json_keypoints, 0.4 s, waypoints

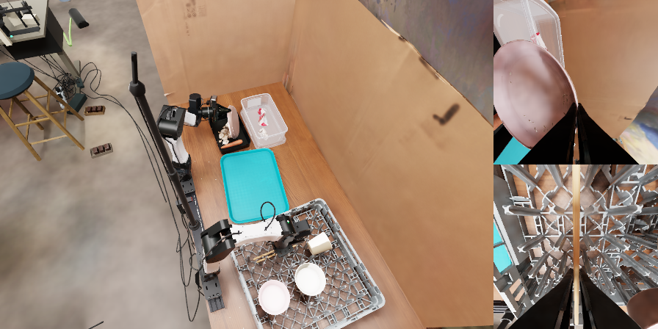R 312 -262 127, 1 -2 -100, 7 -100 2, 7. L 311 471 207, 99 -11 -11, 11 -2 99, 3. Camera 91 -505 1277, 16 50 -85, 95 -31 0
{"right": {"points": [310.3, -260.3, 246.7, 310.9, -249.2, 126.5, 312.9, -275.7, 127.0]}, "left": {"points": [192.6, 484.5, 221.0, 312.3, 470.5, 218.8, 309.7, 470.9, 195.6]}}

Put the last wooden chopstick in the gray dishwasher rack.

{"right": {"points": [309.3, -261.0, 255.0, 314.0, -250.8, 135.1, 315.4, -270.8, 135.2]}, "left": {"points": [192.5, 484.1, 220.5, 312.0, 469.0, 217.0, 309.8, 469.4, 197.1]}}
